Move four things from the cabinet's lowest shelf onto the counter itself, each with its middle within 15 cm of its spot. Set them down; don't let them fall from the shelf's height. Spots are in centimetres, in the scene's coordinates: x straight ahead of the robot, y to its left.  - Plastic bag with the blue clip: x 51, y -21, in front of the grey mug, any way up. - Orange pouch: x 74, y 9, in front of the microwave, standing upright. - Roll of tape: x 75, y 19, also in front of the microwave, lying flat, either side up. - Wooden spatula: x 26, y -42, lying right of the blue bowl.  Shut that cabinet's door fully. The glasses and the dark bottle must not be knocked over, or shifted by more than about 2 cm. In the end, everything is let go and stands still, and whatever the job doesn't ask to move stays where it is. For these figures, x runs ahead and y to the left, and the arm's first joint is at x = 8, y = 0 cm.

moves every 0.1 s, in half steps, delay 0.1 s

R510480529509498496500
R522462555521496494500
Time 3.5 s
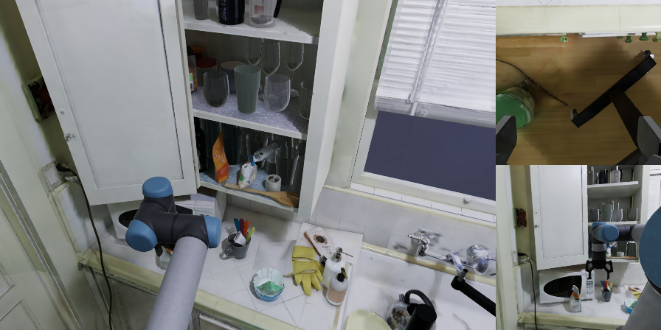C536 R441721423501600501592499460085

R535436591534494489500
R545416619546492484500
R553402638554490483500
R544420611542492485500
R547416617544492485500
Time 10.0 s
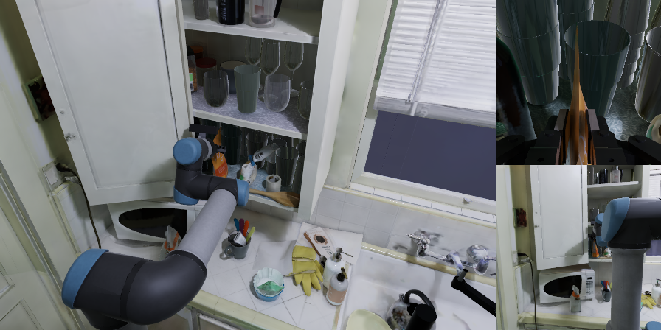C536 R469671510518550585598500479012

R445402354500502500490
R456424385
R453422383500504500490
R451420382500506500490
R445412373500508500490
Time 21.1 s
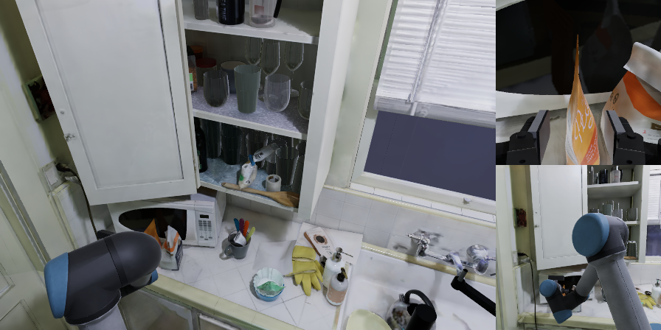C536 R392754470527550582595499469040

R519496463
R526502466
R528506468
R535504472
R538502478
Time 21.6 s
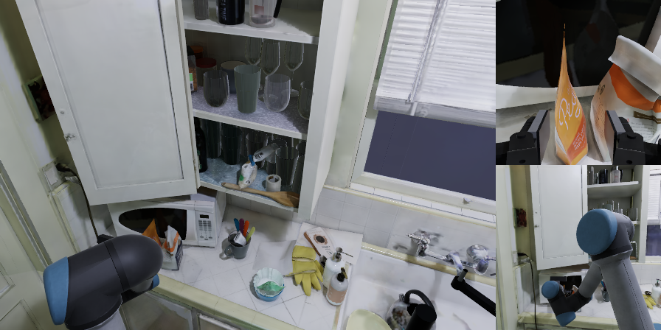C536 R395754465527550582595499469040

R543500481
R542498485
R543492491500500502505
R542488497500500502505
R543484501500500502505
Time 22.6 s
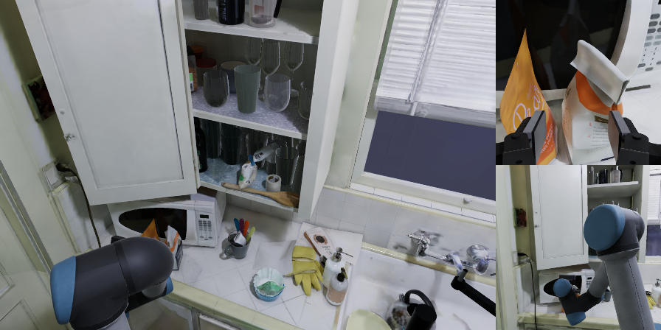C536 R408752462527551582595500469045

R543472511502500500505
R541472512
R537476511
R564454521500500502506
R592434532500500502506
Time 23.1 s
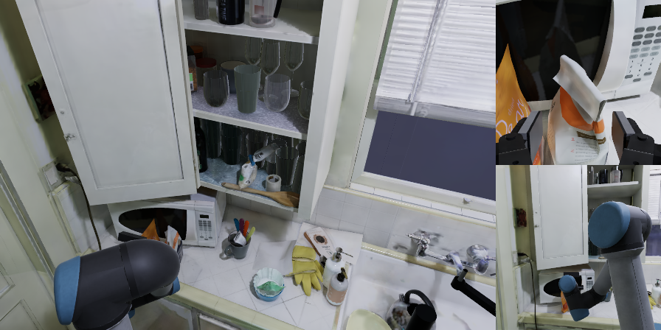C536 R414748464527551582595499469050

R620412545498500502513
R637398551498500500513
R611418540498500500515
R617414543500500500514
R620410545500500500508
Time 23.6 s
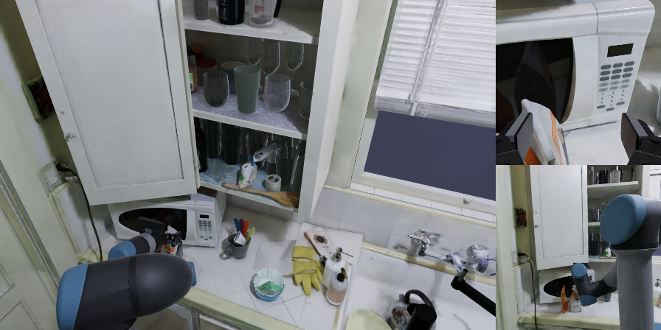C536 R430737470527552581595500469063

R633400552500500500513
R607418541500500500506
R613412544500500500506
R620408547498498500511
R631398552496498503505
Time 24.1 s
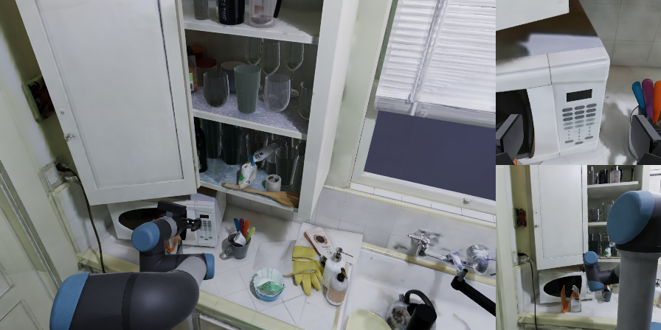C536 R448725477527553581595500469076

R607416541498498502508
R613410544496498503507
R620406547494500501500
R631396552490500502500
R607414541492500502500
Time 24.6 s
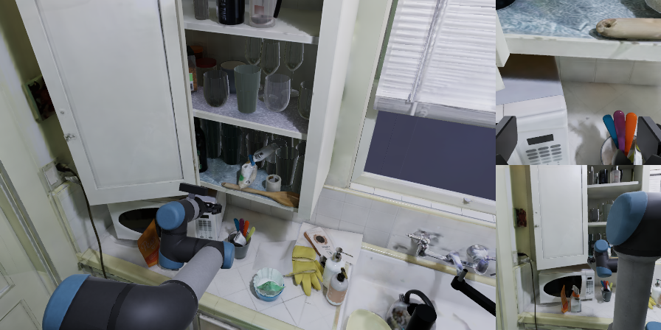C536 R465713484526555579595500469084

R613410544491498504500
R618406545489498504500
R631396550487498505500
R604416540489498504500
R595424535491498504500
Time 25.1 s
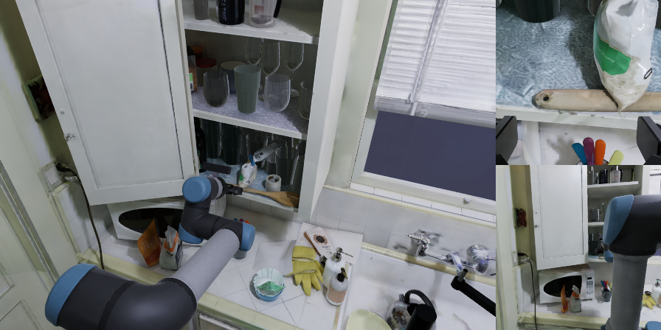C536 R483699491524560576595500470084

R582434532490500502500
R560452524492500502500
R543468518
R525480511
R514490507
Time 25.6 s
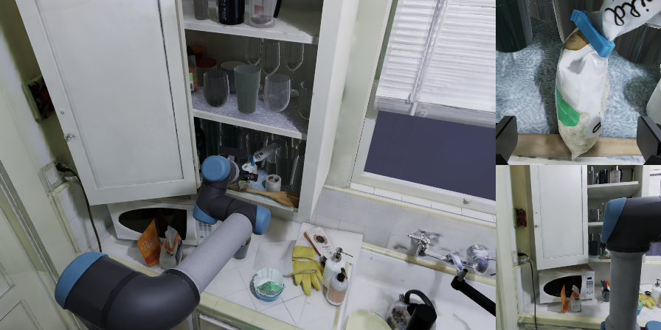C536 R494691495523564573595500470084

R507494505
R503496504
R501498504
hold
hold
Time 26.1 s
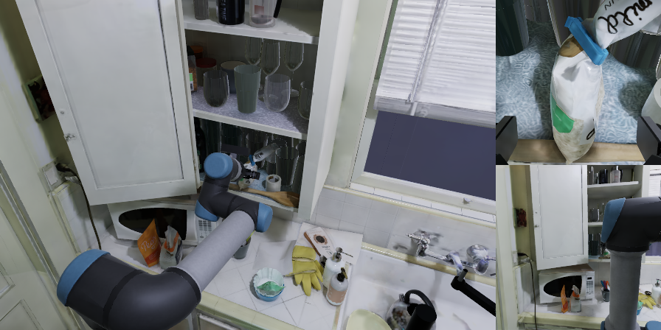C536 R496690496523565573595500470084

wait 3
R502508508502498500492
R503516516502496500492
R507524523502494500492
R510532529500492500490
R509528523500494500500
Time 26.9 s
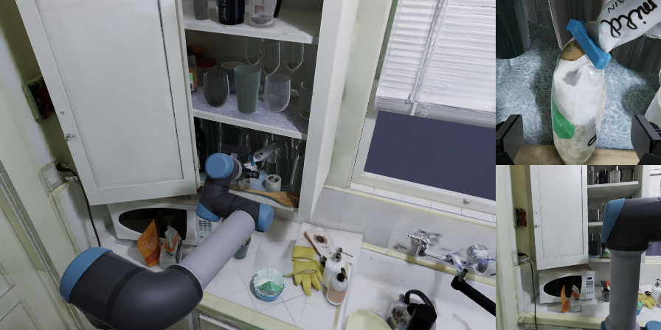C536 R496691498522564574596500471076

R509530525
R510530527
R510532531500498502500
R511532532
R508528531
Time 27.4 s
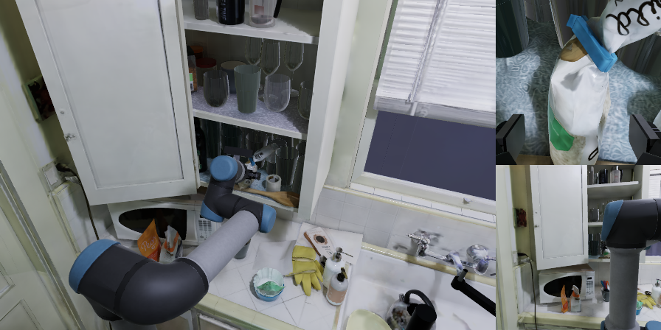C536 R497695502521564574596500473074

R508528531
R509528533
R509528535
R508524529
R504518522500498500460
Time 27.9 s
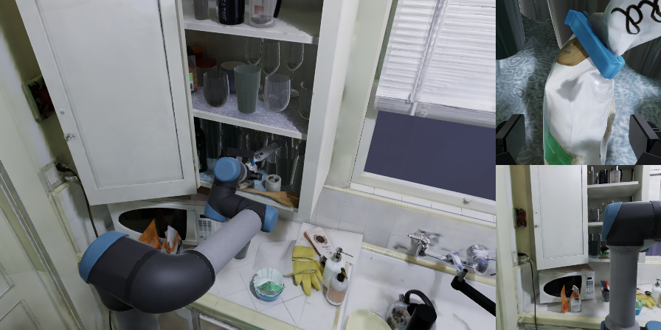C536 R499699506520564574597500474074

R503510514500498500460
R502506508500498500460
hold
R500500502500500500460
R500502500500500500460
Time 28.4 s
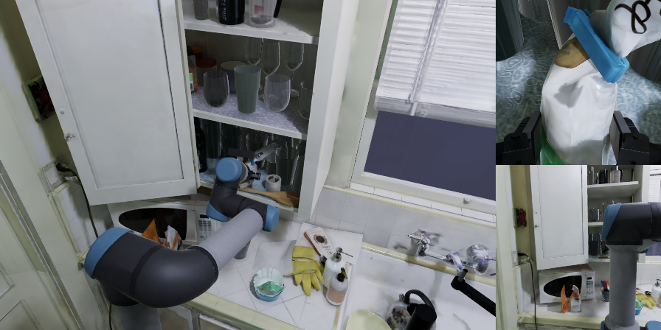C536 R499701509519564575597500475045

R502502500500500500460
R502502500500500500460
R500502500
R500502498
R500500498
hold
R496486493
R493470487
R483450467
R473434446
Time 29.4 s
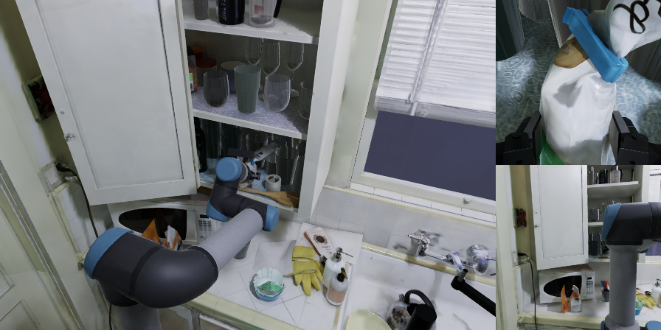C536 R499700508519564574597501475044

R461414420500510500490
R452402398500520500490
R453406391500534500490
R455412393500546500490
R463424401502554500490
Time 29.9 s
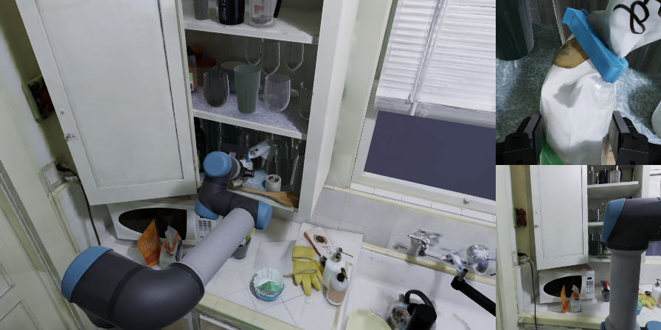C536 R494689497524565572595501468044

R467432411502558500490
R473438418502562498490
R474438424502562498490
R474438426502564498490
R475438428502564500490
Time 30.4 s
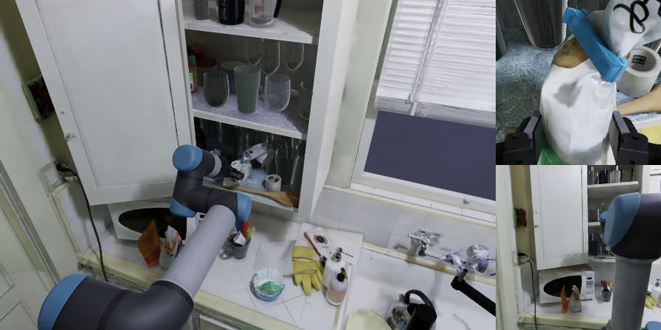C536 R489681484545565561581500441044

R475438428504564499490
R477438427504564499490
R477438427504564497490
R477440427502564498490
R476444432502562498490
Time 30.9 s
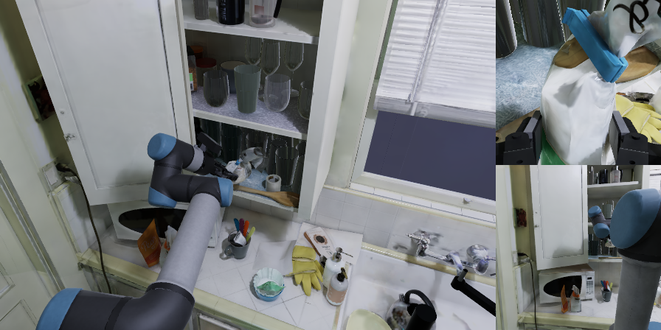C536 R486673473562565543557500418044

R476446435502558498490
R482458451502544498490
R487468468502528498490
R492478481502516498490
R496486491502508500490
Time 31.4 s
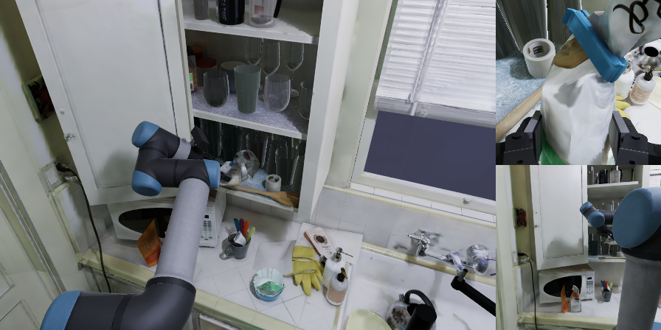C536 R483667465572565525533500406044

R497490496
R498492498
R498494500
hold
hold
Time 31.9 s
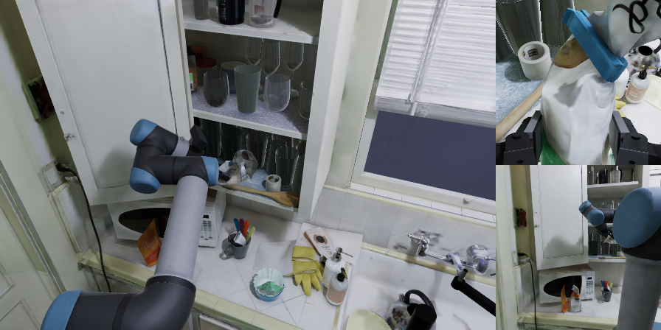C536 R483666464573564524531500405044

hold
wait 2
R496528511
R483604538498504502490
R464716565499510504490
R467704558499510504490
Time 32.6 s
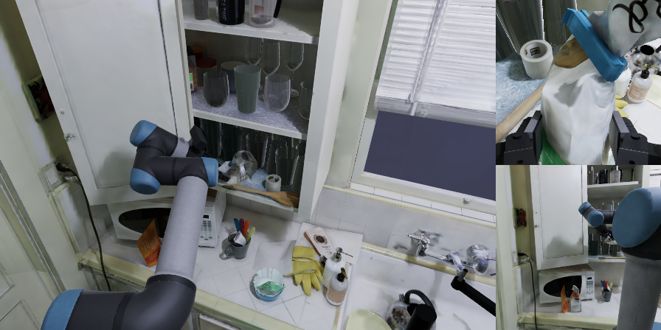C536 R482669466573564524531501405044

R447802558499516504490
R457740538498514502490
R440828517498518502490
R453758502498514500490
R442832465498518500490
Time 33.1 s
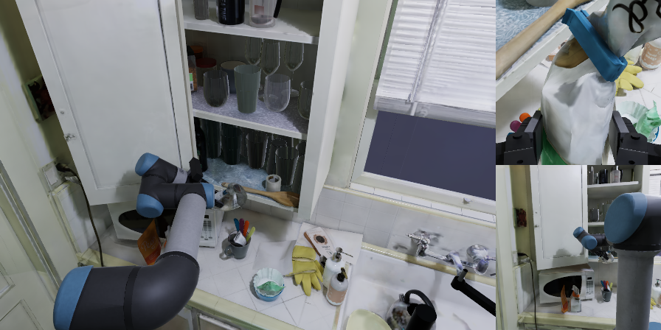C536 R475708474573566518524501403044

R455756460498514498490
R448806417498518498490
R462732426500514498490
R461756390499514496490
R473688410499510496490
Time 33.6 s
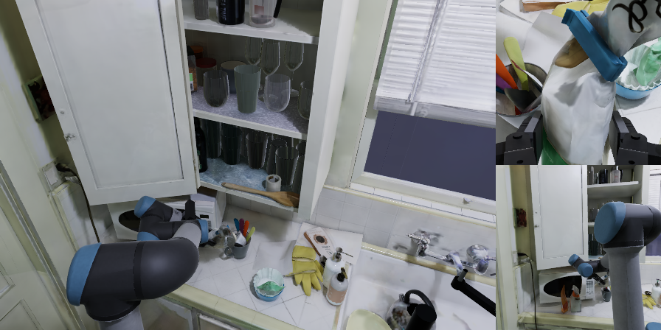C536 R468750468574566512516500401044

R477688390499512496490
R483650399499510496490
R490610420499508496490
R493570446
R497538468
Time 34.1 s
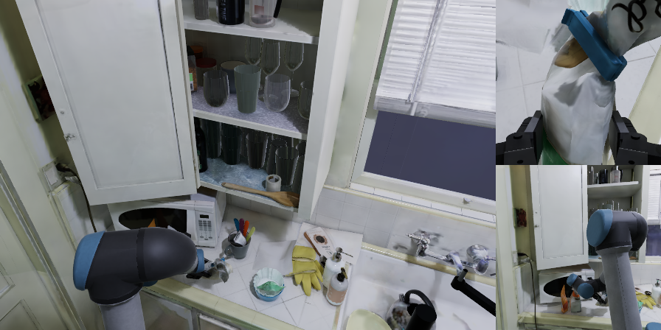C536 R464775454576565508510500401043

R498520482
R500510490
R500506492
R501504494
R501502496
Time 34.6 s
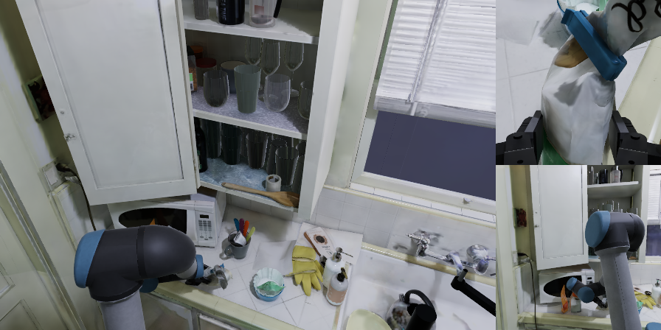C536 R464779451577564507510500400043

hold
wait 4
R506508507
R511518512
R516526517
R519532521
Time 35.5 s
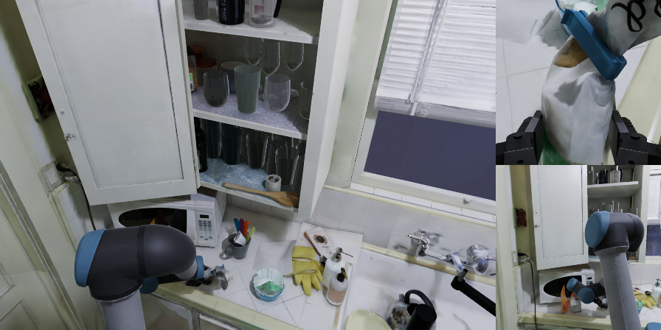C536 R464780451577564507510500400043

R516528519
R517530521
R519532521
R519534523
R521536524
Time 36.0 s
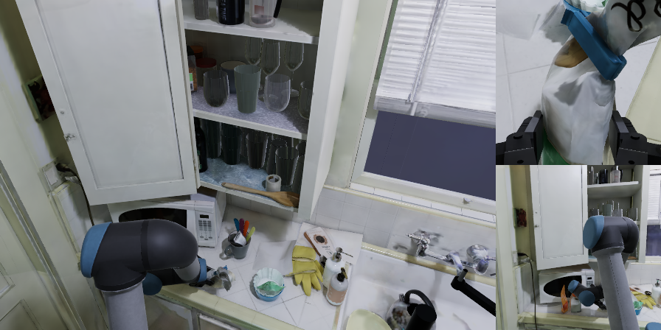C536 R467785454577564507510499400043

R519532523
R516532519
R514530518
R511524512500500502529
R508516509500500502529
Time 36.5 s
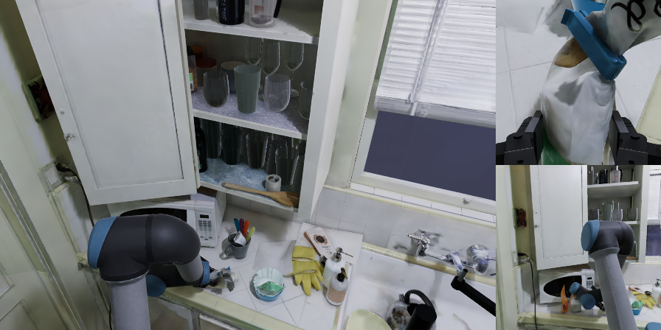C536 R469790457577564507510499400043

R506510507500500500529
R503504505500500500529
R501504504500500500522
R500502502500500500507
hold
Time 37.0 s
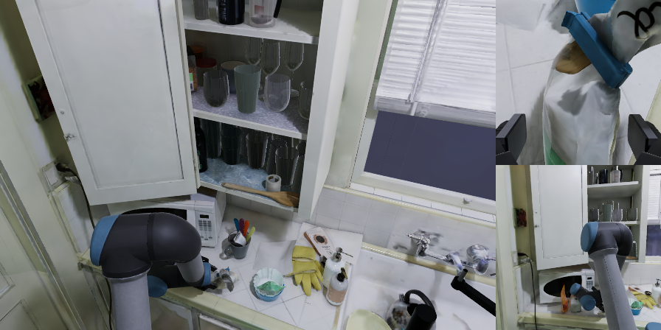C536 R470791457576564507510499400072

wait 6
R475478497
R448456495
R431434494
R421420492502498500500
R436408489502494500500
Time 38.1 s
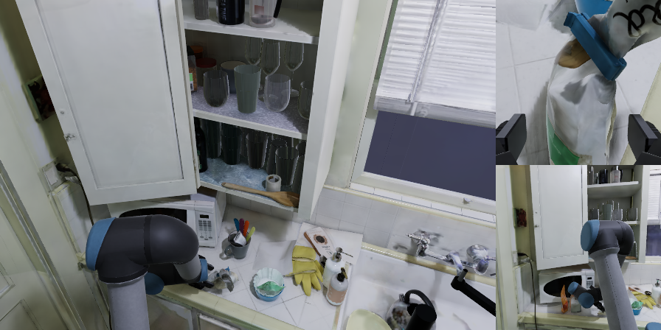C536 R465788457576564507510499400072

R454402487502490500500
R484384483502484502500
R510366480500478502500
R537350482500468500500
R558338486500462500500
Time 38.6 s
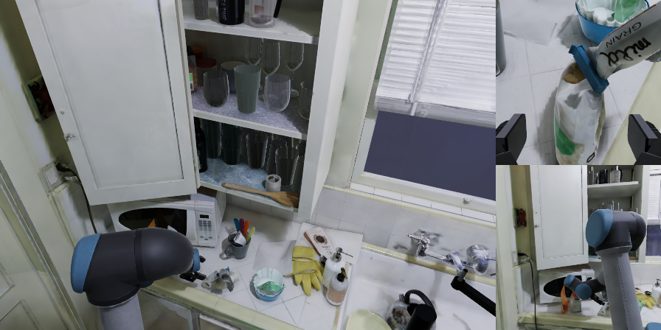C536 R460772455576564512516500401072

R577334496500454500505
R566372501500462500505
R573372509502458500505
R581374518502454500508
R594364529502448500500
